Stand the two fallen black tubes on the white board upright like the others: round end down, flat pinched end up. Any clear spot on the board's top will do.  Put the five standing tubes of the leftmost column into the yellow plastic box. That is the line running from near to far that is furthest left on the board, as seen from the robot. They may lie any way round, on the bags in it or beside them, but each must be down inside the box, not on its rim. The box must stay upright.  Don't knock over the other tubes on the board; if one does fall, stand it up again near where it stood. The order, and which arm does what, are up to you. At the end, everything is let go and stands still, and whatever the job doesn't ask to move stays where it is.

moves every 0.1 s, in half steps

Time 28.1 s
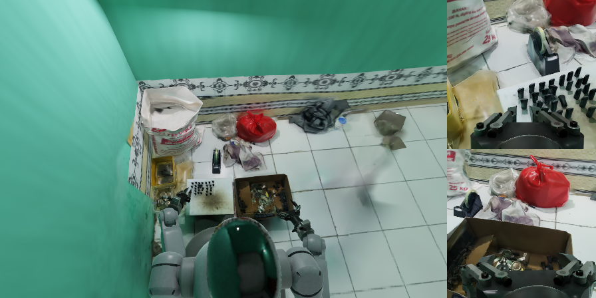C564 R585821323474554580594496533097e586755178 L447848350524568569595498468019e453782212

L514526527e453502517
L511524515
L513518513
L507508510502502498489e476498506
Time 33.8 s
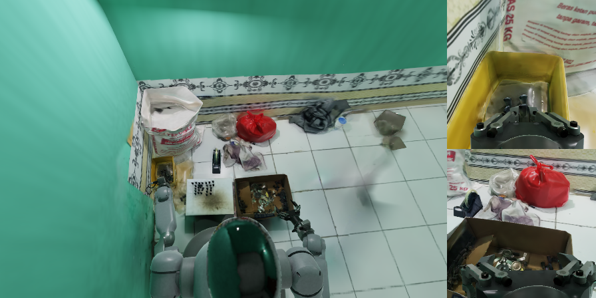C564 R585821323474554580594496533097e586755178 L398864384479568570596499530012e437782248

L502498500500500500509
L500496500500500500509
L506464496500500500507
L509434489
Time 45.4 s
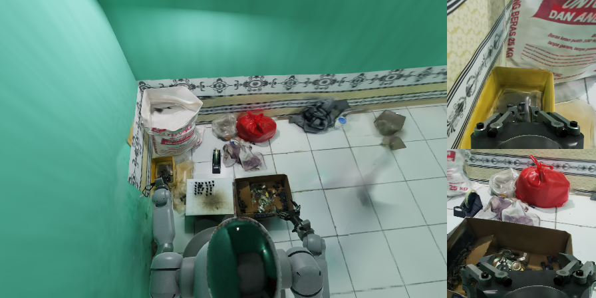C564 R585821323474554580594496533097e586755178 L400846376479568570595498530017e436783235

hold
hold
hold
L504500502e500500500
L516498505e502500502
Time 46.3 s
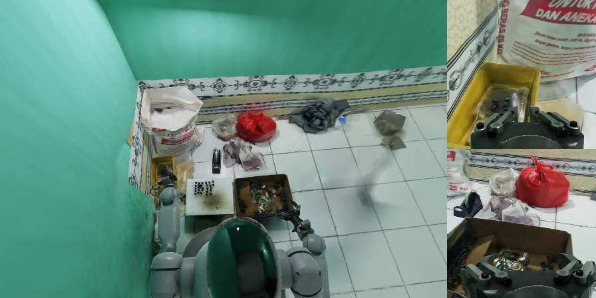C564 R585821323474554580594496533097e586755178 L412845377477569568594497535017e438783235

L606488503498496496500e514502501
L618488496496496496500e514502503
L625490485494498494500e516502503
L629490475491500493500e516502501
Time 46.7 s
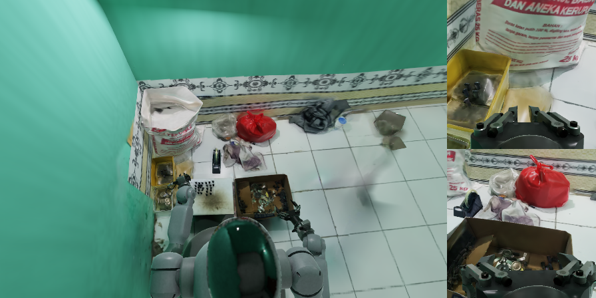C564 R585821323474554580594496533097e586755178 L435844373477573564592495539017e440784235

L628492465490500495500e516502501
L625492457488500495500e514502503
L619494452488502495500e514502503
L603490453488504497500e512502501
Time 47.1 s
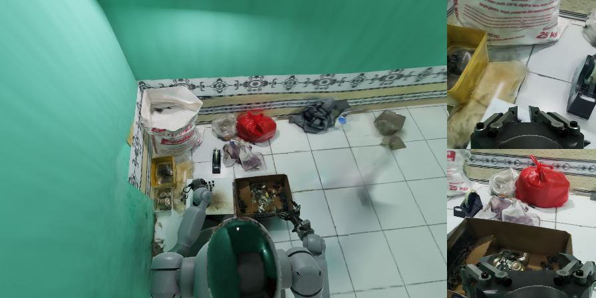C564 R585821323474554580594496533097e586755178 L456844364478580557592496540017e443784235

L591492452488504497500e512502501
L575490457490504499500e510502501
L556490468494504500500e506500502
L535494484e504500502
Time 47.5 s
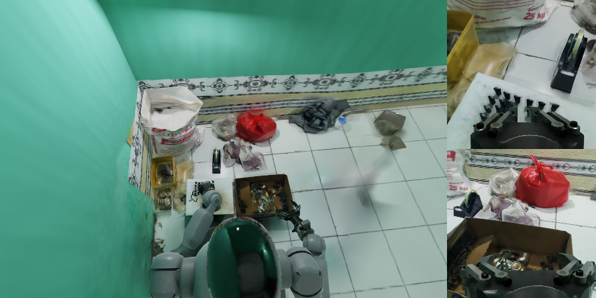C564 R585821323474554580594496533097e586755178 L471843354480584550592499538017e445784235

L514496495e502500502
L506498500
hold
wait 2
L502502500492508501500
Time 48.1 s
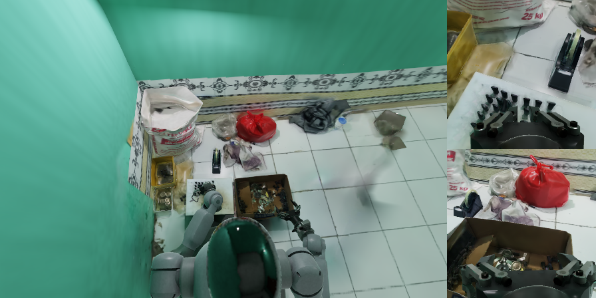C564 R585821323474554580594496533097e586755178 L472842354480584551593499538017e445784235

L502502498486516503500
L492500503484520505500e426484561
L490504499480524507500e382468590
L482502503483528511500
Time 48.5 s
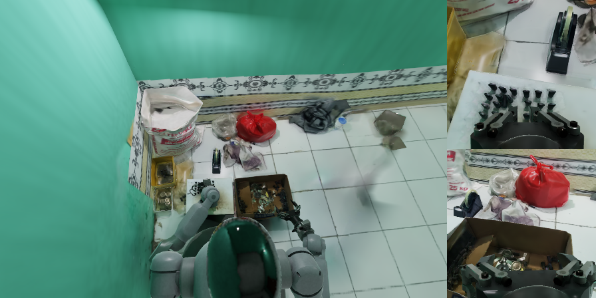C564 R585821323474554580594496533097e586755178 L472844352486591540598506521017e430780248

L490504499483528509500
L485506493480526507500e406434597
L482504495481526509500e413422602
L478502496483524509500
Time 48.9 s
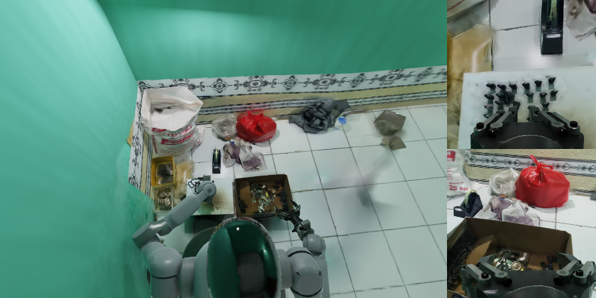C564 R585821323474554580594496533097e586755178 L471846349489595530599511503017e413769265

L485504493484522507500
L488504495488518507500e463434567
L486500497486520507500e465418581
L483500493482524507500
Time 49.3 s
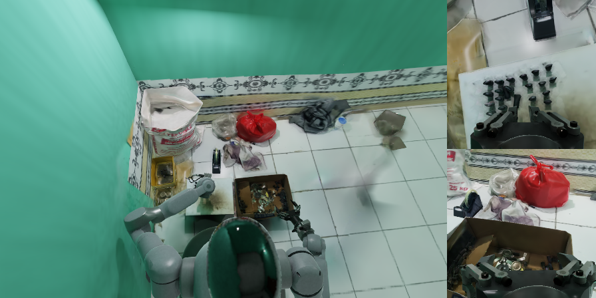C564 R585821323474554580594496533097e586755178 L469846346489598519598514484017e405753281

L482498501490516507500
L488500501490514507500e496434558
L496502496486516505500e505414576
L489496511494510504500
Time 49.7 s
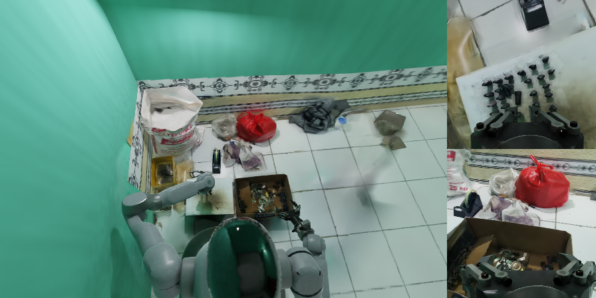C564 R585821323474554580594496533097e586755178 L469846345489599512595514473017e404739293

L488500507
L496502498
hold
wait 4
L496516506
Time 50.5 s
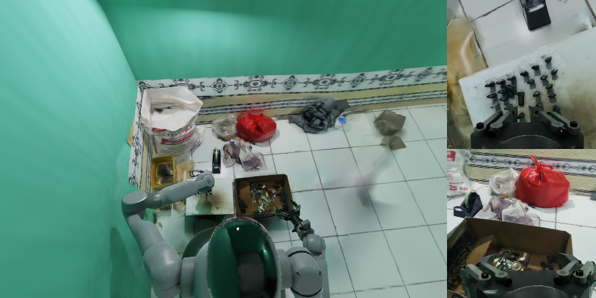C564 R585821323474554580594496533097e586755178 L467847346488599512595515472017e404737295

L493534511
L492538505
L494532498e514480525
L498520500e514468531
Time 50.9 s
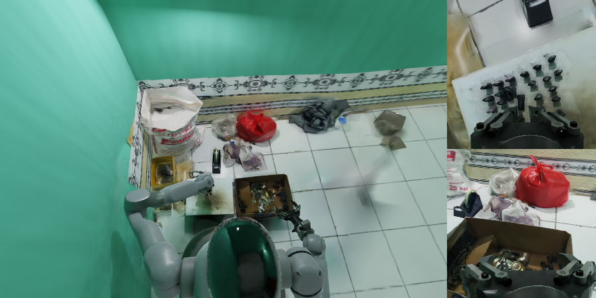C564 R585821323474554580594496533097e586755178 L466853347488599511595515472017e406736297

L494510506
L498508502502500502491
L502506500502500502491e511476521
L504504498500500500494e510476521
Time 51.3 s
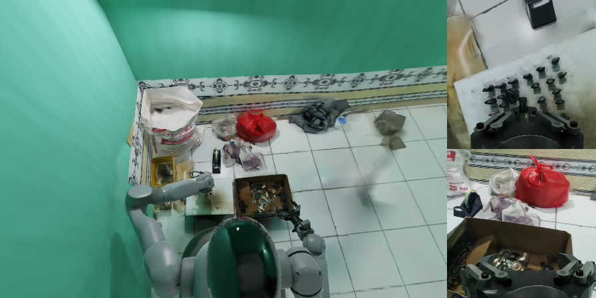C564 R585821323474554580594496533097e586755178 L466854348487598512595516472010e407732301

hold
L502494498
L502486498
L506460496e495458516
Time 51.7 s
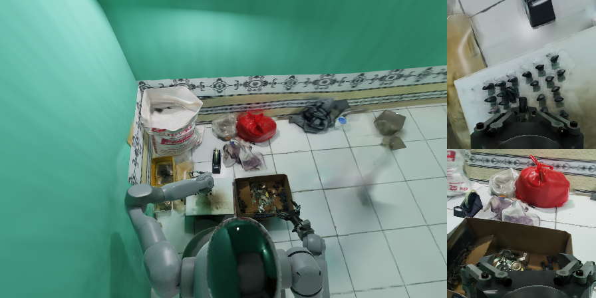C564 R585821323474554580594496533097e586755178 L466853347487598512595516472010e407731301

L510438497e491440521
L506456502
L504488498
L500502496
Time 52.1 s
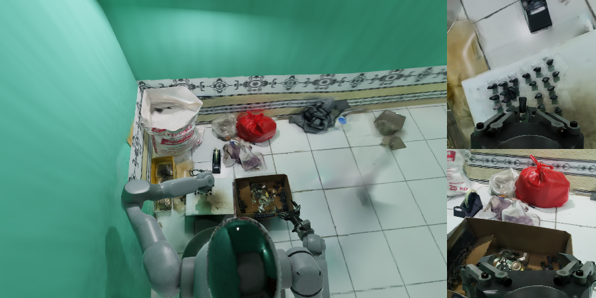C564 R585821323474554580594496533097e586755178 L467845347487598512595516472010e406724304

hold
hold
L508500499500490500500
L516500499502480498500
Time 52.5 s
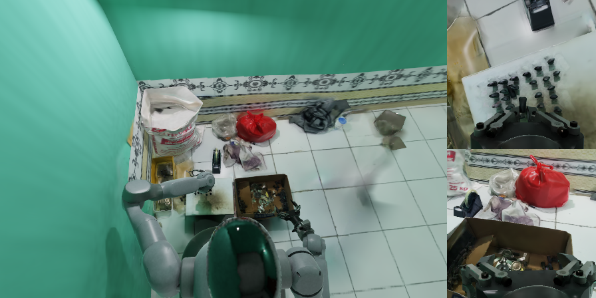C564 R585821323474554580594496533097e586755178 L468846347487598512596516477010e407724304

L526500502502472496500
L528500498502468496500e523506514
L532500502502468498500e527508514
L528500502502468498500
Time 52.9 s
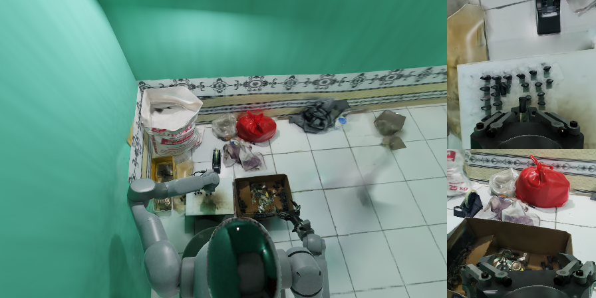C564 R585821323474554580594496533097e586755178 L473846346486599510599514497010e411726306

L532500504502466496500
L532502500502466496500
L534502502502466498500
L532504500502466498500
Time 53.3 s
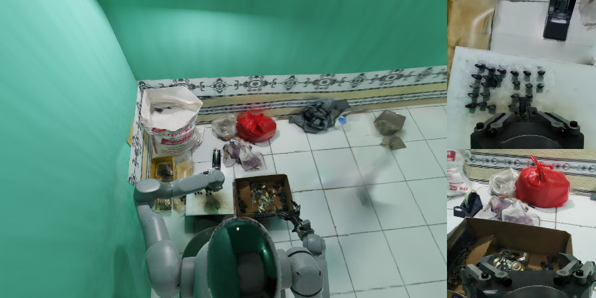C564 R585821323474554580594496533097e586755178 L480846347486599507596512525010e416731307

L532504502504468496500
L530504498502468496500
L530506498502466496500
L530506500502466496500
